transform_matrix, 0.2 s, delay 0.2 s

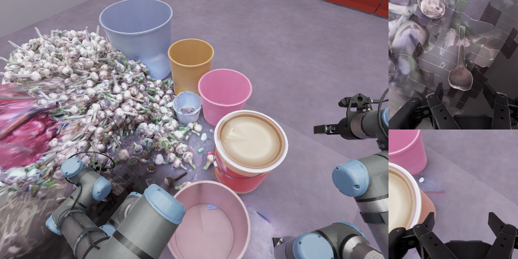R 375 -440 436, 50 0 -87, 2 -100 1, 87. L 227 513 66, 0 0 -100, -15 -99 0, 68. Camera -84 38 1083, 57 3 -82, 4 -100 -1
right matrix: 0.867 0.016 0.498 0.375 0.017 -1.000 0.002 -0.440 0.498 0.007 -0.867 0.436; gripper: 0.087
left matrix: 0.989 -0.149 0.002 0.227 -0.149 -0.989 0.001 0.513 0.001 -0.001 -1.000 0.066; gripper: 0.068

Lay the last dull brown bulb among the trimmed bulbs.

left matrix: 0.987 -0.159 0.001 0.228 -0.159 -0.987 0.000 0.513 0.001 0.000 -1.000 0.055
